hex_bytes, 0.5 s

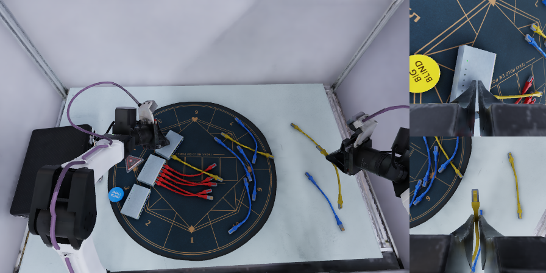R 380 651 289, -45 61 66, 85 5 53, 6. L -123 792 404, 56 64 52, 82 -51 -26, 0. Camera 837, 2 88 47, 100 -2 0

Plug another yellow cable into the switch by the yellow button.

8EA57D9808EE7F5751FFF8008008007FF802801FFF
